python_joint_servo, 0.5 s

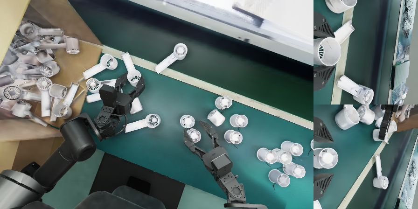R joints 48 -30 -2 -153 -4 39 30, 279 -107 85, 52 61 -60, 76 -65 0, 63. L joints 32 22 -9 -138 34 32 35, 388 187 51, 83 2 -55, 10 -99 10, 57. Camera 266 32 758, 7 4 -100, 36 -93 -1
right.servo_j([0.830, -0.515, -0.034, -2.668, -0.076, 0.687, 0.528])
right.gripper.move(0.063)
left.servo_j([0.556, 0.390, -0.165, -2.411, 0.593, 0.559, 0.608])
left.gripper.move(0.057)

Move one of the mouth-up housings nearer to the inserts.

left.servo_j([0.556, 0.340, -0.300, -2.481, 0.516, 0.596, 0.731])
left.gripper.move(0.015)
